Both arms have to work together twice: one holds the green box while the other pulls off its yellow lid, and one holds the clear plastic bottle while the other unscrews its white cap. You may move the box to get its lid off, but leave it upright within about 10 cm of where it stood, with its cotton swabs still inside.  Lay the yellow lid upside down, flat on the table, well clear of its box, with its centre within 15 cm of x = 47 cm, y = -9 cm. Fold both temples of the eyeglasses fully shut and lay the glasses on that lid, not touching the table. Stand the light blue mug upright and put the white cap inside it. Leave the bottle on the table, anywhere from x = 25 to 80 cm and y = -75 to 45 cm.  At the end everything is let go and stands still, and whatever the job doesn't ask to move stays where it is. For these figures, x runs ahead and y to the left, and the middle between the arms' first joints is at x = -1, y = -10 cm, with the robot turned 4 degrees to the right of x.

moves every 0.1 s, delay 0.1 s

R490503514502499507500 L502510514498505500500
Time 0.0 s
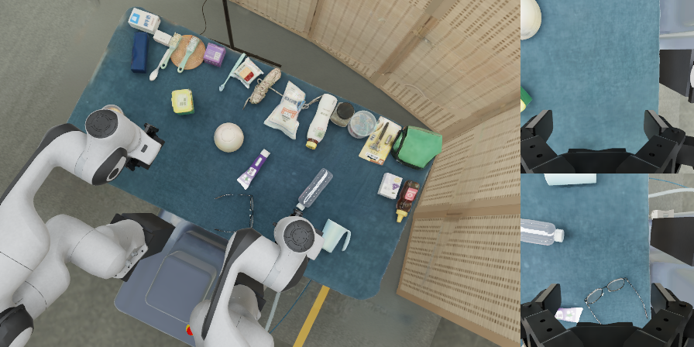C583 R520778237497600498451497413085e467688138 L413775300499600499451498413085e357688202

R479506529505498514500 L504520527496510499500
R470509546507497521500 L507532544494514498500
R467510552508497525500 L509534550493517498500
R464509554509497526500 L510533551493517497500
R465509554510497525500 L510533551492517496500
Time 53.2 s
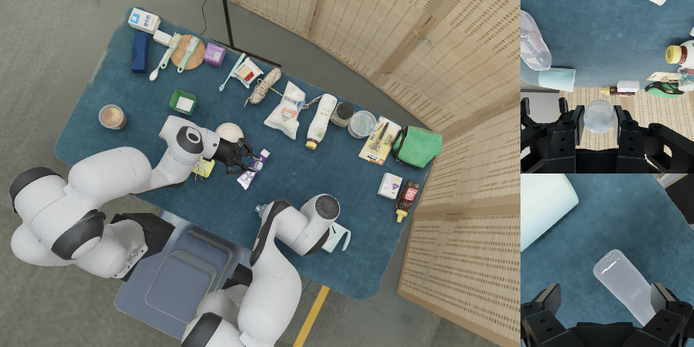C583 R544819242489598482404485477085e492685181 L498803293584546470534500594028e393688252

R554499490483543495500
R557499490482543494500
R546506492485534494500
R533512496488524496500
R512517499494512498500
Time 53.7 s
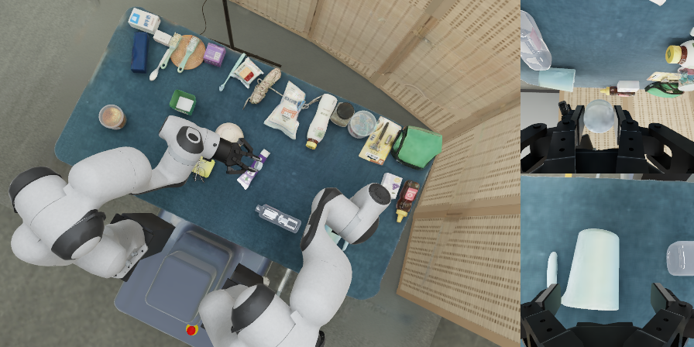C583 R570822237480592466412499548085e512692190 L498803293584546470534500594028e393688252

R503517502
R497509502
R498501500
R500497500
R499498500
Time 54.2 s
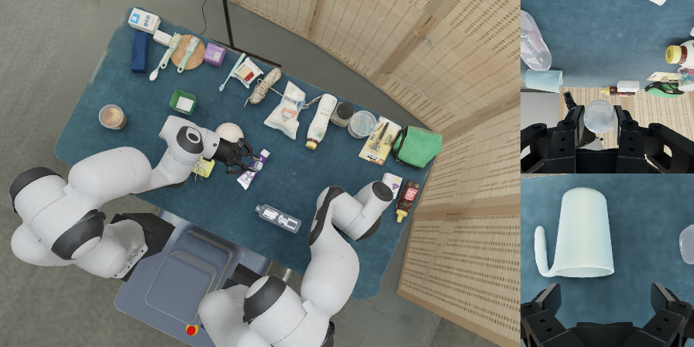C583 R571827237480591465413500550085e516695193 L498803293584546470534500594028e393688252

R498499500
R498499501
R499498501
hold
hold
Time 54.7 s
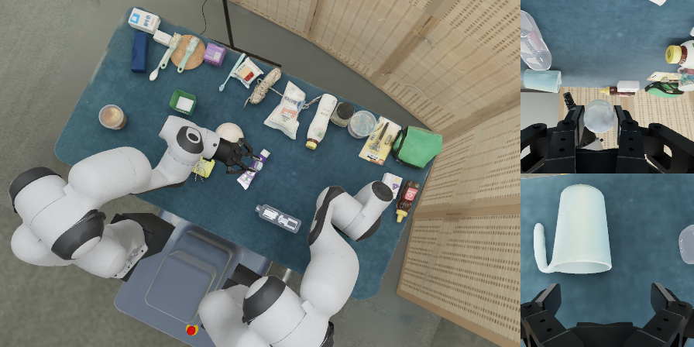C583 R571827237480591464413500550085e516695193 L498803293584546470534500594028e393688252

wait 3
R500500490
R500501480500499500500
R500501469
R500501465500498499500
R500501471
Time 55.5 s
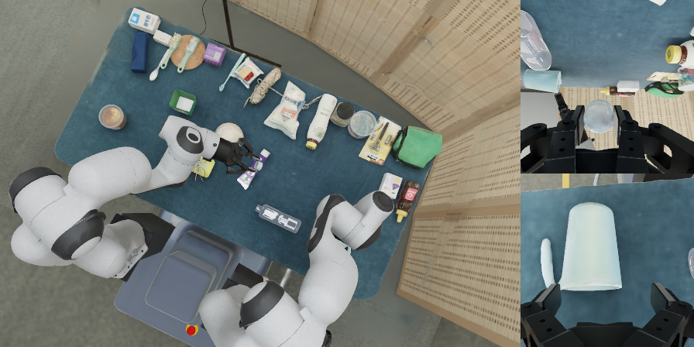C583 R570827226479591464413499548085e514693190 L498803293584546470534500594028e393688252

R501501479
R501500492
R501500498
hold
hold
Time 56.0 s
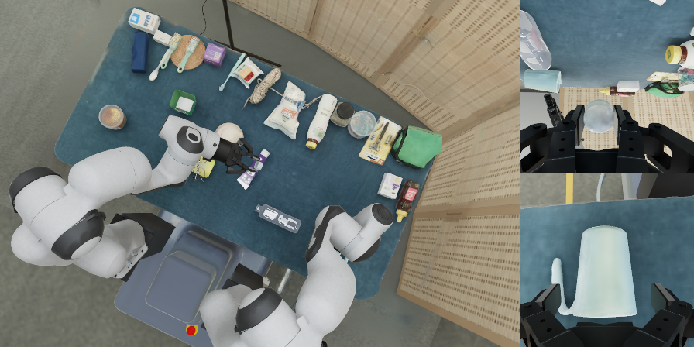C583 R570827221480591464412500548085e512691187 L498803293584546470534500594028e393688252

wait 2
R500504499
R499508497
R498509497
R499508497
R499507497
R499509496
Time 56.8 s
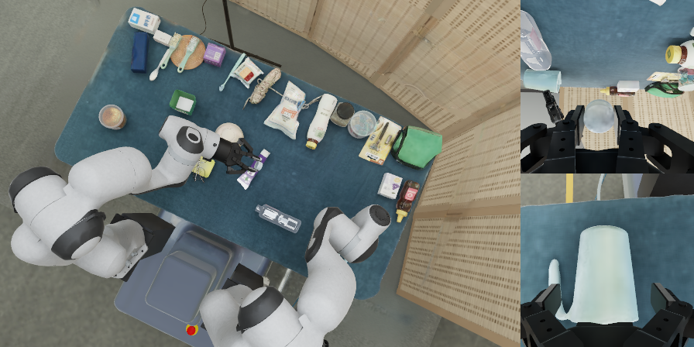C583 R569830220480591464412500548085e513692187 L498803293584546470534500594028e393688252

R499510496
R499509497
R498509497
R499507497
R499507497
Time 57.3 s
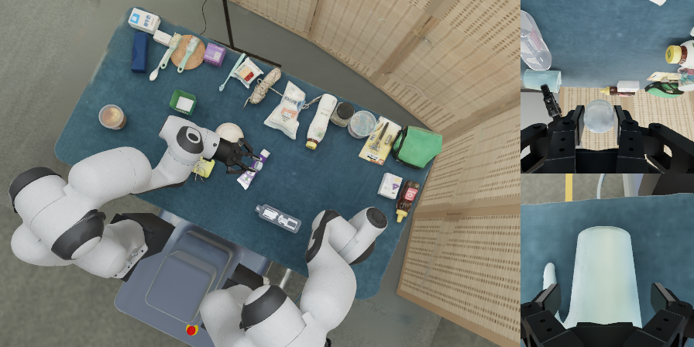C583 R568835218480591464412500548085e515693188 L498803293584546470534500594028e393688252

R499508497
R498510497
R499510496
R499509496
R499508497
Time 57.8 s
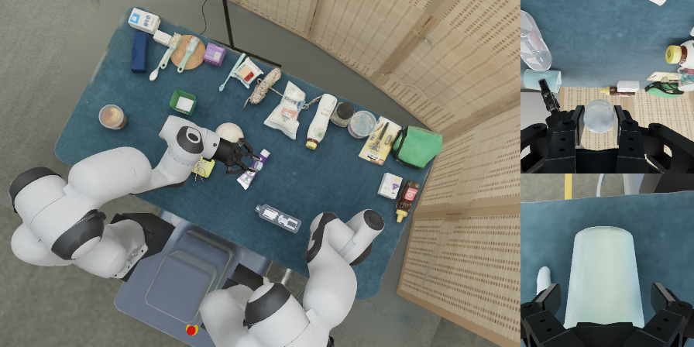C583 R568839216480591464412500548085e517694189 L498803293584546470534500594028e393688252

R499509497
R499509497
R499506497
R500502499
hold
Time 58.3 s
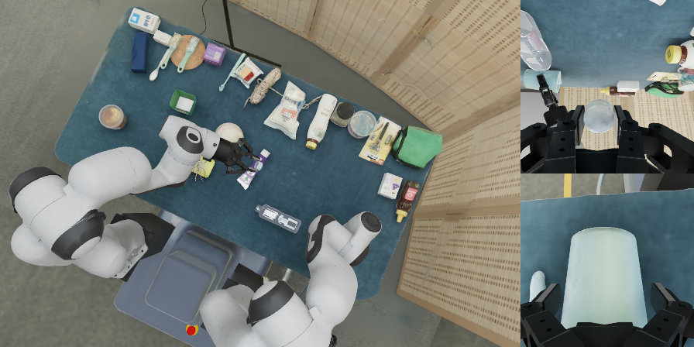C583 R567842215480591464412500548085e518695190 L498803293584546470534500594028e393688252

hold
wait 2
R500500500500499500460
R500500500500499500460
R500501500500500500460
R500501499500500500460
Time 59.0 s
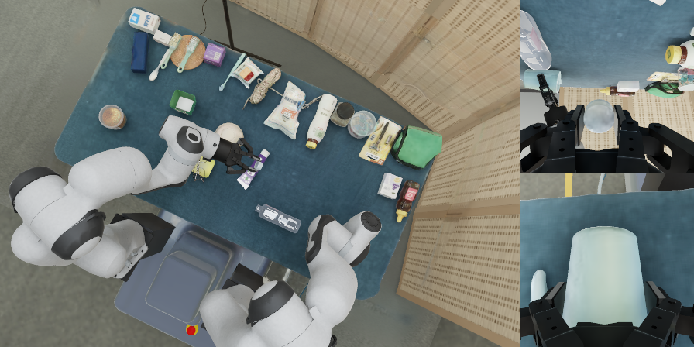C583 R567842215480591464412500547069e518695190 L498803293584546470534500594028e393688252

R499501500500500500460
R499502500500500500460
R499489500500500500460
R499476500
R499457501
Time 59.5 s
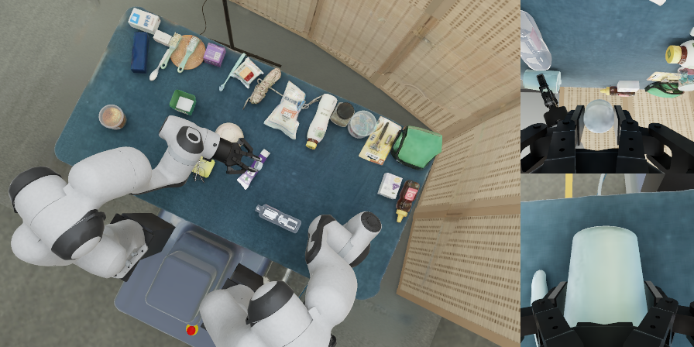C583 R567839215481591464412500547069e515693188 L498803293584546470534500594028e393688252

R498450502501499500490
R491459512504492502490
R484471521506486504490
R474486537509477506490
R469494547512470506490
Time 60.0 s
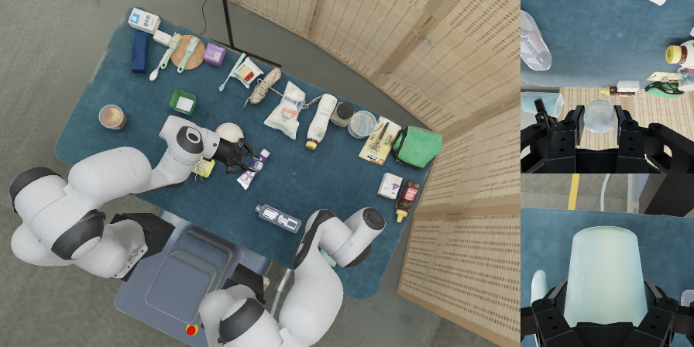C583 R562820224484593468404492526069e502686183 L498803293584546470534500594028e393688252

R465499554514467506490
R464500553513465505490
R466498554512464504490
R465498554512464503490
R465499554511464502490
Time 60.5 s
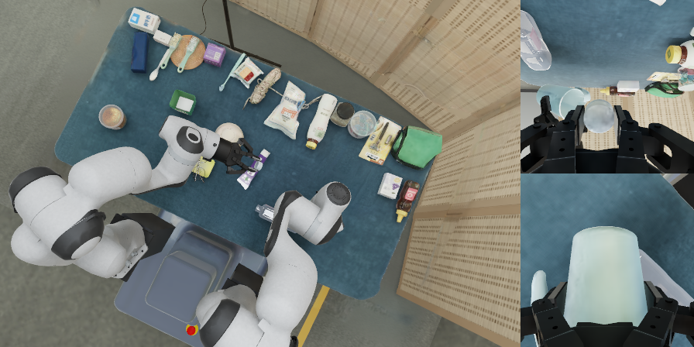C583 R542820253493598482411485456069e496686186 L498803293584546470534500594028e393688252

R466500554511464501490
R466500556510463500490
R467499556509463499490
R475499543506471498490
R483500532504480498490
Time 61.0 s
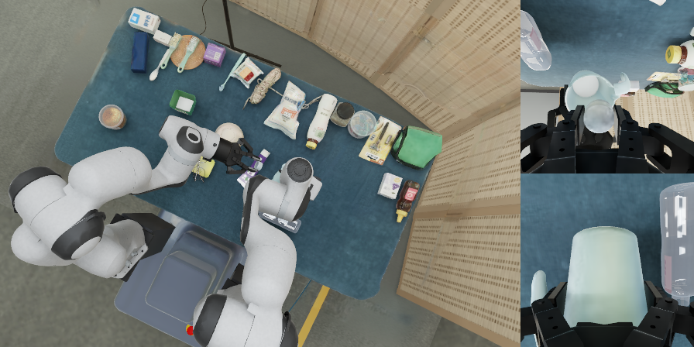C583 R524820281500600497458498409069e494687191 L498803293584546470534500594028e393688252

R495500514502490499490
R500499506
R502499499
hold
hold
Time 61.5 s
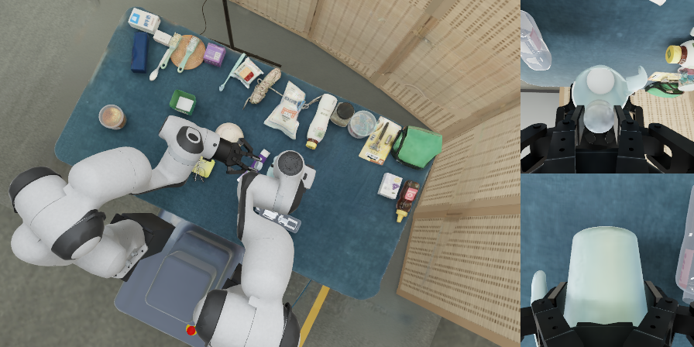C583 R523820284501600499466500406069e495688194 L498803293584546470534500594028e393689253

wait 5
L510507497500500499490
L520515493
L524519492499499499490
L521515494
L516508497
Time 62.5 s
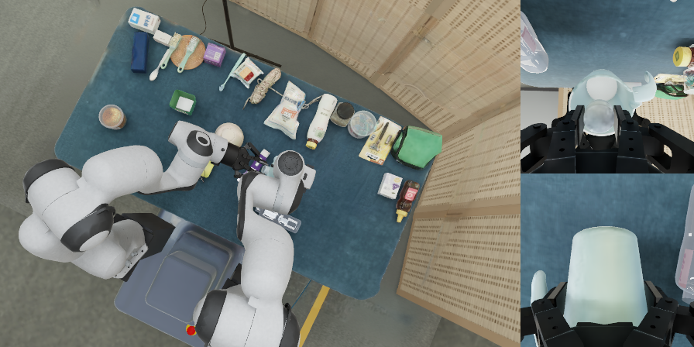C583 R523820284501600499466500406069e495688193 L506809290585544470533500594028e398692257

L516508496
L517509496
L515509496
L509505499
L503501500
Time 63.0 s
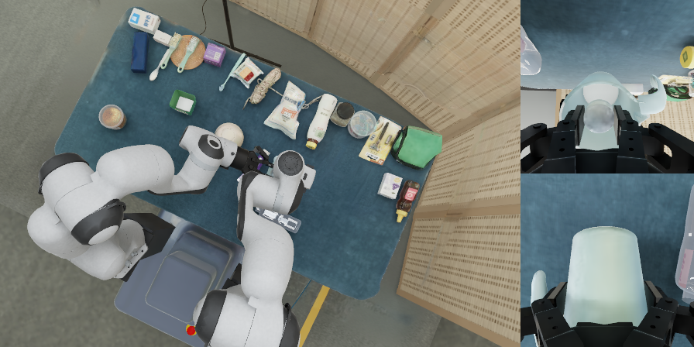C583 R523820284501600499466500406069e495688193 L513813288585544470533500594028e402695260

hold
hold
hold
L500500500500500500514
L500500501500500500510
L500500501500500500510
